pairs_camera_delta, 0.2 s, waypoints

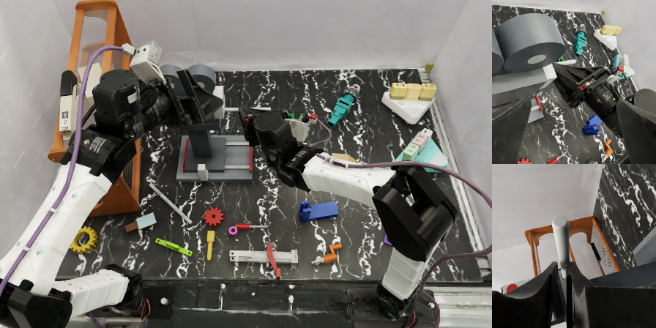R -2 -128 916, -20 -65 73, 2 74 67, 9. L -93 -128 754, 57 -55 61, 74 3 -67, 88. Camera 921, -4 -52 -85

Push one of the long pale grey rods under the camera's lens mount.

R: position x=-6 y=+4 z=+0 rotation rx=-0.6 ry=-1.2 rz=-1.5 grip=+25 | L: position x=-2 y=+6 z=+5 rotation rx=+0.4 ry=-1.0 rz=+3.7 grip=-40
